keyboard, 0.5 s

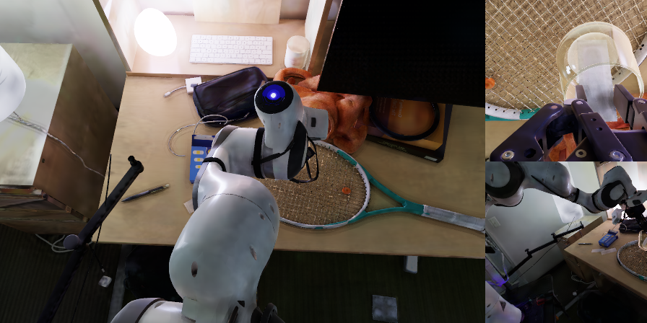R 143 850 417, 26 95 17, -59 1 81, 34. Camera 967, 0 92 40, 100 0 0

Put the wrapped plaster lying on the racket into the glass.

> x34
